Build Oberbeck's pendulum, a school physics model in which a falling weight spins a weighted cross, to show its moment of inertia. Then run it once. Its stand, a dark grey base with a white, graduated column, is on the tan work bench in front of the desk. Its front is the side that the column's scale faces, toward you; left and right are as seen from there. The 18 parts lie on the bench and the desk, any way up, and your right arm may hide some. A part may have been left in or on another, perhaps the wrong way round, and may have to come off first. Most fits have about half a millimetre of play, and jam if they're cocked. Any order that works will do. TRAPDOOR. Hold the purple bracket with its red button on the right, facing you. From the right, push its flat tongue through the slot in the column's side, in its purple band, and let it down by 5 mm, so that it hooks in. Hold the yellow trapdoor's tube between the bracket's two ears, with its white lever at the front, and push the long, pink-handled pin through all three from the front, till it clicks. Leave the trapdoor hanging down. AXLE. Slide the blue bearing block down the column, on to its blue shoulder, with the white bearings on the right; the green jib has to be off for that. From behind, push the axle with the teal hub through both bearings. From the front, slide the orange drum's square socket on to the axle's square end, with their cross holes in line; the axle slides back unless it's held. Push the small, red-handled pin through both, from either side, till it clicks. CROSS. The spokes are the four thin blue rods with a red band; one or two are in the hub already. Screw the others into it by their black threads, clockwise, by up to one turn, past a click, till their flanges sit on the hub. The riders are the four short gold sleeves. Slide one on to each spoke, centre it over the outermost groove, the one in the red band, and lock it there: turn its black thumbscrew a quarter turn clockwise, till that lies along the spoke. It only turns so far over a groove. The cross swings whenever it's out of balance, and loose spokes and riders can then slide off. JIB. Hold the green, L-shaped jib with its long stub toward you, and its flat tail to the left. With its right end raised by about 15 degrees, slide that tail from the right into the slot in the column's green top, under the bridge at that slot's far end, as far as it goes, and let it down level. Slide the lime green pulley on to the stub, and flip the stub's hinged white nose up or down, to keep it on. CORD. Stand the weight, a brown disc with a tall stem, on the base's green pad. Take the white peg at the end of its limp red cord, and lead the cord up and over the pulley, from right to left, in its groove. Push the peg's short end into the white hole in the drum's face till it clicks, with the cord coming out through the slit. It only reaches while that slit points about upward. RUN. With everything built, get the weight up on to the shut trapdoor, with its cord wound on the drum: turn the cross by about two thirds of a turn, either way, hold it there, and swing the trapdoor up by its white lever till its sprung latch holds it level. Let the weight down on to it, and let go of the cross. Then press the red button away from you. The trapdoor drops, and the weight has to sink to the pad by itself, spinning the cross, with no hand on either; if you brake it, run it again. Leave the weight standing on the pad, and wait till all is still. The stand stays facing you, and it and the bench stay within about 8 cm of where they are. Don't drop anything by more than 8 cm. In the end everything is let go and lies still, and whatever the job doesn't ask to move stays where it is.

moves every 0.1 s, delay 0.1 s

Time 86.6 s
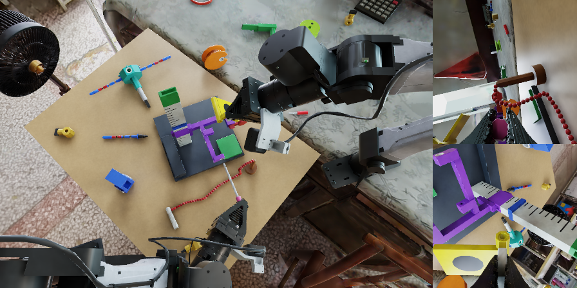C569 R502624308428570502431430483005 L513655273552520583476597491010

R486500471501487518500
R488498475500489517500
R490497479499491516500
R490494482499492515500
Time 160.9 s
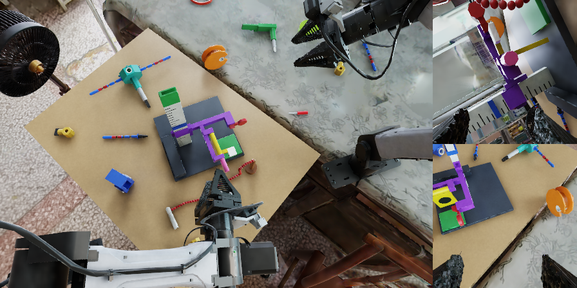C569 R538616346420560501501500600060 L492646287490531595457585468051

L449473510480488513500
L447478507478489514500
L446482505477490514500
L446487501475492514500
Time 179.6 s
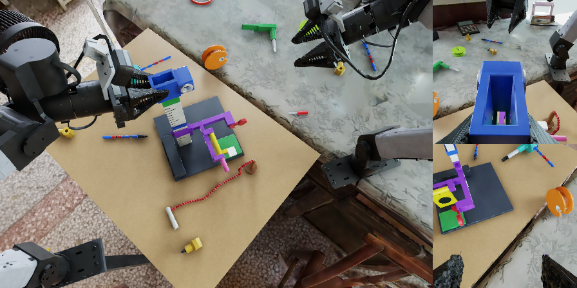C569 R538616346420560501501500600060 L475603316590526535537497407030

L499506500499500501500
L499509500
L499512500498500502500
L499511499
L500512499497500502500
L499515499497500502500
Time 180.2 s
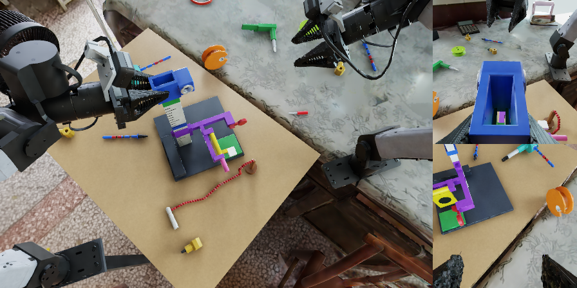C569 R538616346420560501501500600060 L475604316590525535537497407030

L499517500497500502500
L499518500497500502500
L500516500497500502500
L500517500497500502500
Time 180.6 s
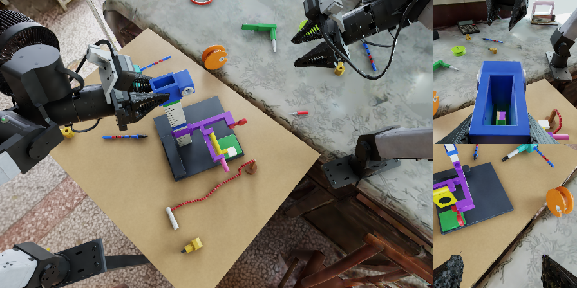C569 R538616346420560501501500600060 L475606316590525535537497407030

L499518500497500502500
L499517500497500502500
L499517500497500502500
L499518500497500503500
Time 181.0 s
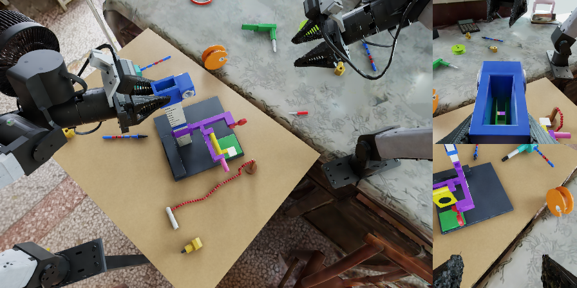C569 R538616346420560500501500600060 L475608316590525535537497407030

L499518500497500503500
L499519500497500503500
L499519500497500502500
L499518500497500502500
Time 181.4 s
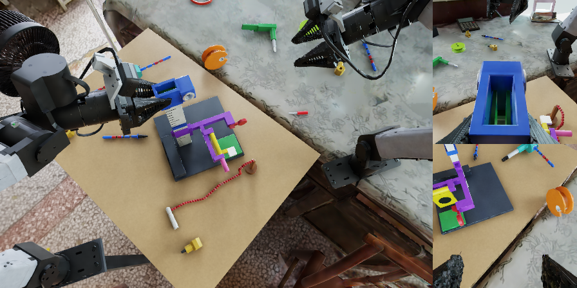C569 R538616346420560500501500600060 L475610316590525535537497407030

L499519500497500503500
L499518500497500502500
L499517500497500502500
L499518500497500502500
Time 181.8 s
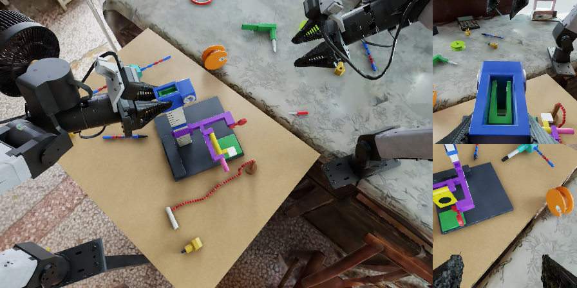C569 R538616346420560500501500600060 L475613316590525535537497407030

L499518500497501502500
L499518500497501503500
L499518500497500502500
L498519500497500502500
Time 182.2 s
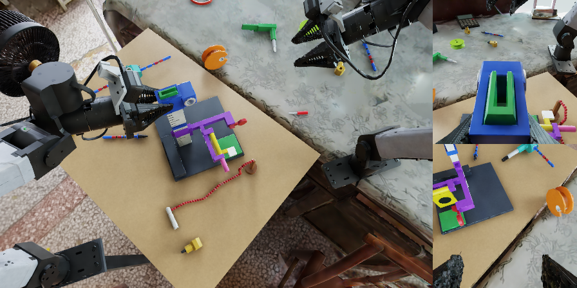C569 R538616346420560500501500600060 L475615316590525535537497407030

L498518500497500502500
L498518500497501502500
L498518500497501502500
L498518500497501502500
